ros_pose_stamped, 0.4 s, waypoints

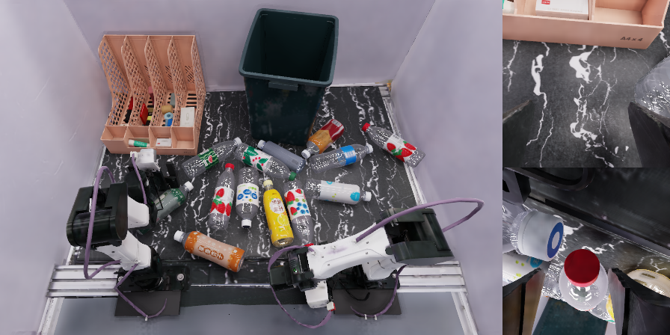R 73 -160 43, 35 -27 -90, -17 92 -34, 59. L 344 321 47, 94 -5 -32, -1 -99 10, 89. Camera -179 4 954, 51 1 -86, 0 -100 -2
right_pose: {position: {x: 0.0725, y: -0.1599, z: 0.0428}, orientation: {x: -0.114, y: 0.967, z: -0.159, w: 0.165}}
right_gripper: {position: 0.0587}
left_pose: {position: {x: 0.3443, y: 0.3205, z: 0.0473}, orientation: {x: 0.813, y: 0.025, z: 0.580, w: 0.046}}
left_gripper: {position: 0.0886}

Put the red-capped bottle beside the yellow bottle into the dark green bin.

right_pose: {position: {x: 0.0760, y: -0.1571, z: 0.0317}, orientation: {x: -0.118, y: 0.965, z: -0.157, w: 0.173}}
right_gripper: {position: 0.0581}
left_pose: {position: {x: 0.3444, y: 0.3205, z: 0.0474}, orientation: {x: 0.813, y: 0.025, z: 0.580, w: 0.046}}
